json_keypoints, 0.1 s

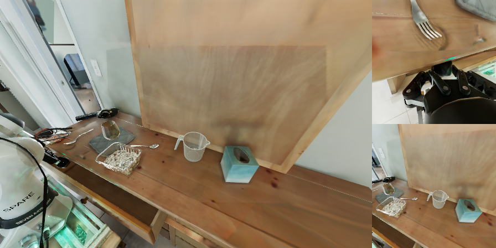R 149 210 -45, 27 -37 -89, -16 -93 34, 57. Camera 77 -567 536, 75 34 -57, 45 -89 5
{"arm": {"points": [117.1, 254.6, 61.7, 155.5, 246.2, -58.0, 143.1, 174.7, -32.2]}}

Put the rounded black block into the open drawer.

{"arm": {"points": [116.9, 254.2, 61.8, 152.5, 229.2, -52.0, 145.6, 190.0, -37.7]}}
